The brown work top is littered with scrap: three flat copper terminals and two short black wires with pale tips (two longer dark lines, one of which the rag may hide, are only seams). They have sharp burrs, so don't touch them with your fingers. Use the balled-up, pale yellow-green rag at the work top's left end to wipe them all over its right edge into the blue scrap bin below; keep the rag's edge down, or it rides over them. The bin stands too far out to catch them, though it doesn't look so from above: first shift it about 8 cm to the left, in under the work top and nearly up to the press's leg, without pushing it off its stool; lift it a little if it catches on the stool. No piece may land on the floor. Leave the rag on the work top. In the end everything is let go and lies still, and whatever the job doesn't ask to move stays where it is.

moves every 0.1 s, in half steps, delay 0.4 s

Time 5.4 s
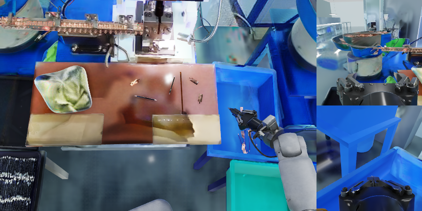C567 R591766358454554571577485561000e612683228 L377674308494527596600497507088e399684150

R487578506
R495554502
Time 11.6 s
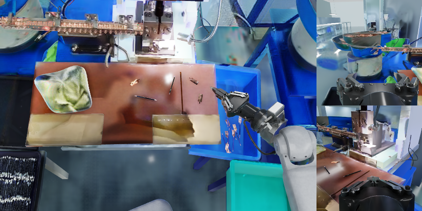C567 R554699349438531572576499566000e615676207 L377674308494527596600497507088e399684150

R429488500498492499500
R454492503
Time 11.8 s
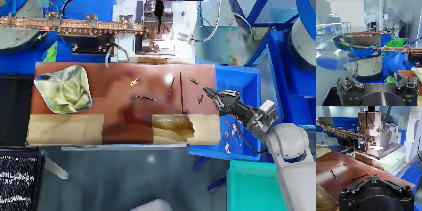C567 R547698349436531570574500567000e615677209 L377674308494527596600497507088e399684150

R452492502501494498500
R443492503501492498500e514488542
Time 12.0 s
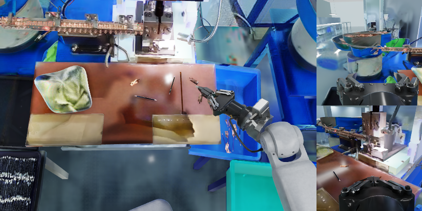C567 R542698349435532569573500569000e615677211 L377674308494527596600497507088e399684150

R432488503501490498500e515486549
R454494501499494497500
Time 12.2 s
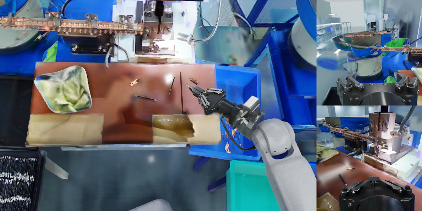C567 R535697348433532567571500571000e615678214 L377674308494527596600497507088e399684150

R454492501499494497514
R441492502500490496507
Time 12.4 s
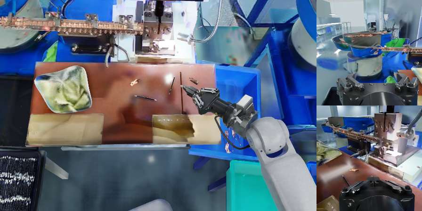C567 R529697348432533565569500572000e615678217 L377674308494527596600497507088e399684150

R430488503500488496505e514478568
R457492506499492497500e516472552
